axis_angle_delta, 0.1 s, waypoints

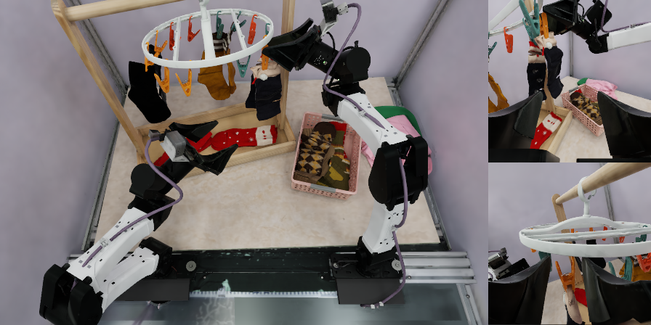R 425 -22 470, 22 87 43, 94 -8 -32, 46. L 250 97 353, 55 -74 37, -80 -60 -1, 83. Camera -158 16 955, 48 4 -88, 0 -100 -4

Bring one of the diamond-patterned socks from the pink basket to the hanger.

right position: -0.6 -3.2 -2.5; rotation: -0.14 0.24 0.96 0.8; gripper: 5.2
left position: -3.3 -0.1 -0.1; rotation: -0.11 0.01 -0.99 13.7; gripper: 8.3
